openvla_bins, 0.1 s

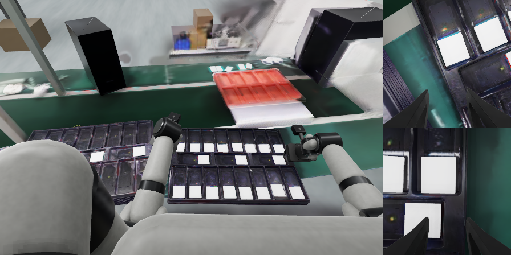R 420 121 812, -4 30 95, 100 1 4, 41. L -87 73 773, 11 32 94, 93 30 -21, 41. Base. Camera 656, 2 -69 -73

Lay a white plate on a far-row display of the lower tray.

128 126 126 128 128 128 119 127 130 124 126 133 141 120 128 128 128
